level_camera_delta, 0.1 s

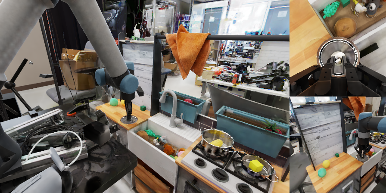R -91 423 738, 0 100 0, 22 0 -98, 15. Camera 504, 0 38 92, 100 0 0

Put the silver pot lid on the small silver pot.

R538473472500497500485
